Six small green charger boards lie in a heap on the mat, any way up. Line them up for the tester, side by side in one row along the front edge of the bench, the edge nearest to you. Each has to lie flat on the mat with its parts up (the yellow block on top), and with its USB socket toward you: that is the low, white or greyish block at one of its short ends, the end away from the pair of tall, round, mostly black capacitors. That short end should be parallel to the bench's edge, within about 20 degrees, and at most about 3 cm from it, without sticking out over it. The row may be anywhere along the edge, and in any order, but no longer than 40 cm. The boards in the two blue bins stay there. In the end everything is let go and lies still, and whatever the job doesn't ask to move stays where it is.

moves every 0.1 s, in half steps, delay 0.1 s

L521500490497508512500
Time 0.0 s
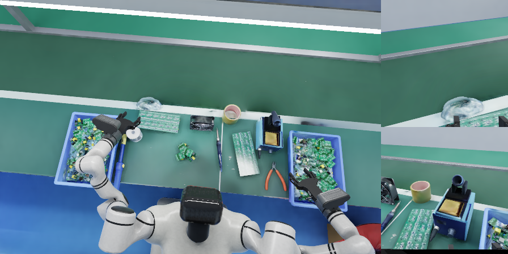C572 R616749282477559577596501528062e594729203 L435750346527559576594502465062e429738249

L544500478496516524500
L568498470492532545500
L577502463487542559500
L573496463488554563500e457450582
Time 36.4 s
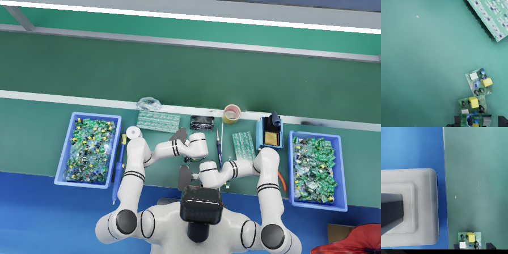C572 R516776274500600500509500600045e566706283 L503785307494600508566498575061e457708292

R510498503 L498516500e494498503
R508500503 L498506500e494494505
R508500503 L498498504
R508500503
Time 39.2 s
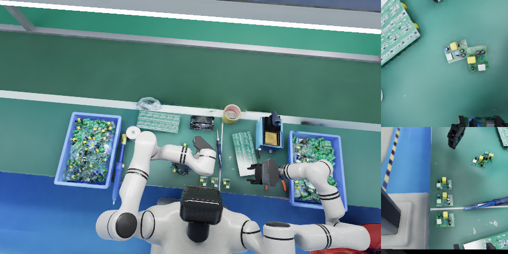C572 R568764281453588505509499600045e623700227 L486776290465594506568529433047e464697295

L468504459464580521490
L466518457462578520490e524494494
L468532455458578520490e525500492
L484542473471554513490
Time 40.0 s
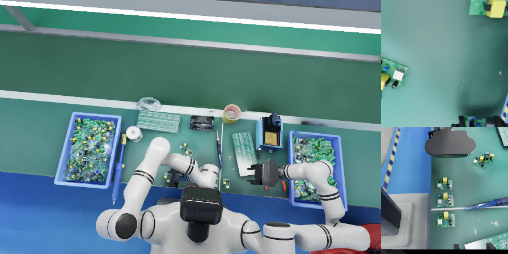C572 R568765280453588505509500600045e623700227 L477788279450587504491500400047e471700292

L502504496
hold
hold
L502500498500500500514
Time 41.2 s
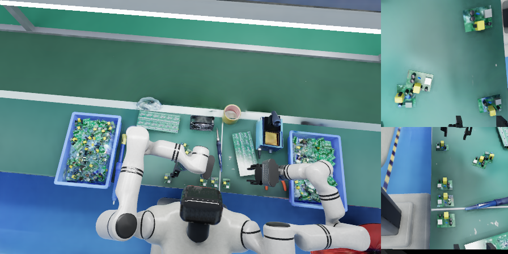C572 R567765280453588505509500600045e623700227 L483774292473596502467493406055e455689298

L513486623494524458500
L507488598497516472500
L502492568499506484500
L507496530497504492500
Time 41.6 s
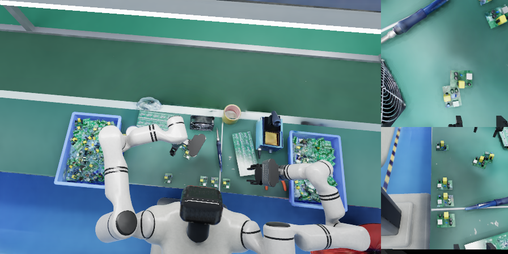C572 R567765280453588505509500600045e623700227 L486771314498600501449499414055e438686298

L501498510
hold
hold
hold
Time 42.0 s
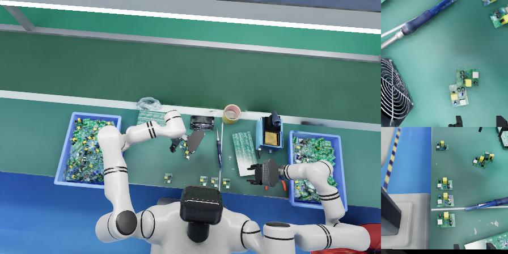C572 R567765280453588505509500600045e623700227 L487771317500600500449500414055e439686298

L527506486500500500507
L549514469500500500507
L566548458500502498505
L570576457
L545572470
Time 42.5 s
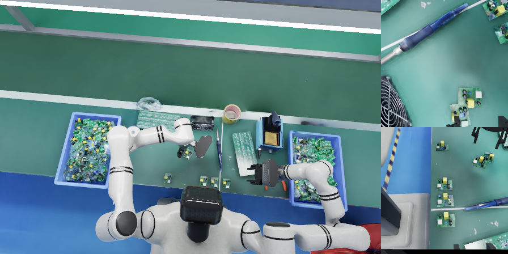C572 R567765280452588505509500600045e623700227 L496778311500600500450500414061e445690298

L519556488
L500542500
L500532498
L500518498
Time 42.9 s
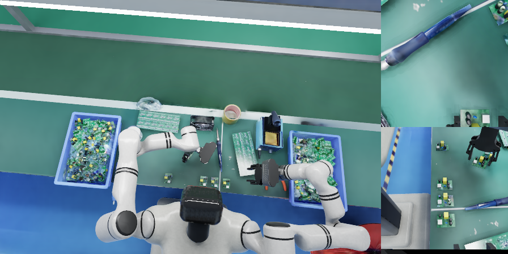C572 R567765280452588505509500600045e623700227 L500788308500600500449500414061e449696297

L500506500
hold
hold
L500500500500500500460
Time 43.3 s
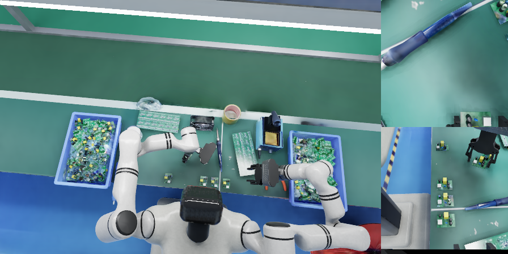C572 R567765280452588505509500600045e623700227 L500790308500600500449500414061e450697297

L500500500500498500460
L500500500500500500460
L500500500500500500464
L500500500500500500464
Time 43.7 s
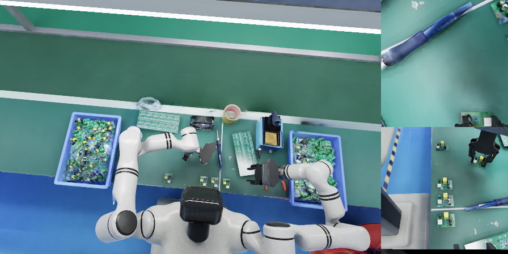C572 R567765280452588505509500600045e623700227 L500790308500600500449500414037e450697297

L500500500500500500464
L500468498500498500490
L498436496500496500490
L481434449502478500490
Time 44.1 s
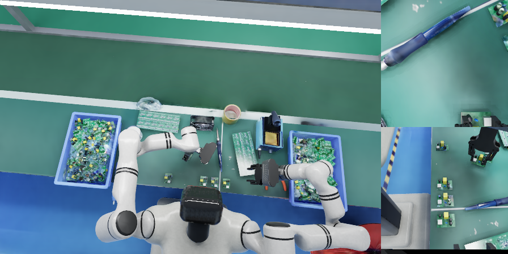C572 R567765280452588505509500600045e623700227 L501785307500600499450500413037e449696297

L463448401502460502490
L453480378500456502490
L451502376500452502490e476548484
L464540411498470502490e486568477
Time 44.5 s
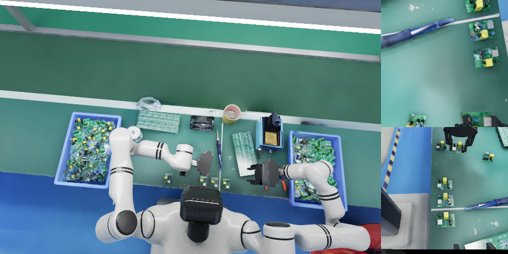C572 R567765280452588505509500600045e623700227 L494777286500600501480501402037e443695297

L485568449498486498490
L496556478500492498490
L503534490
L504516500
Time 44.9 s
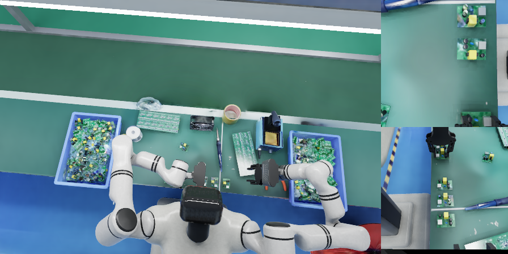C572 R567765280452588505509500600045e623700227 L490788277500600500491500400037e441705293

L500504498
hold
hold
L500500500500500500514
L500500500500500500509
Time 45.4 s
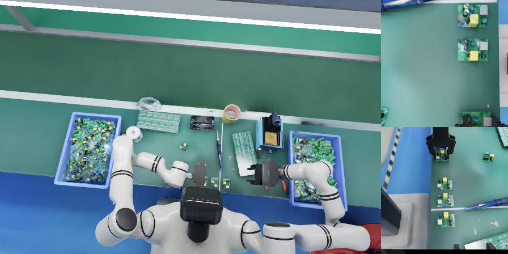C572 R567765280452588505509500600045e623700227 L491789277500600500491500400037e441706293

L500472502500500500507
L500444502
L496426541502510500500
L491422579500518502500
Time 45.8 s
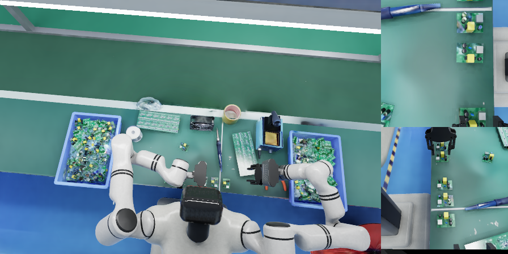C572 R567765280452588505509500600045e623700227 L491781278501600499489499401045e441702294

L489448618502516502500
L488476632502518502500
L490486635502518502500e496482504
L496486633502516500500e514488505
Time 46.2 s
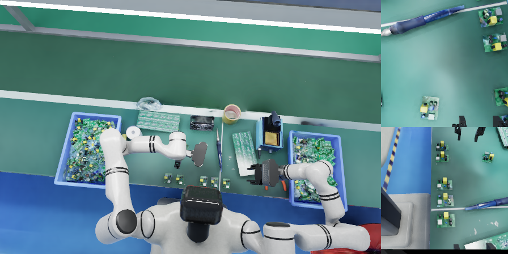C572 R567765280452588505509500600045e623700227 L490772302500600500472500404045e438692297

L495492599500510500500
L500492568500506498500
L505496530
L505498508
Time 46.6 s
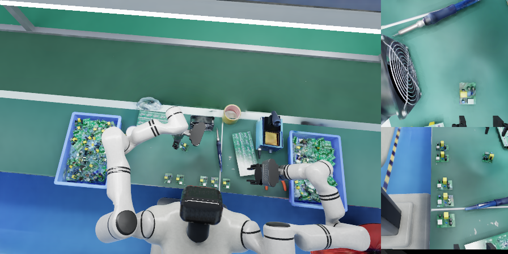C572 R567765280452588505509500600045e623700227 L488771321500600500465500406045e441690298

L504498500
hold
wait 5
L517516492500500500513
L533534487500500500513
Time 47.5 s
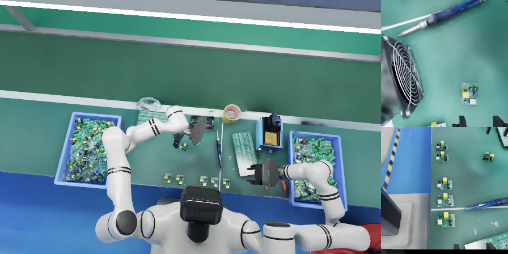C572 R567765280452588505509500600045e623700227 L489771321500600500465500406047e442690298

L537562485500502502508
L535578487
L521564488
L507544491
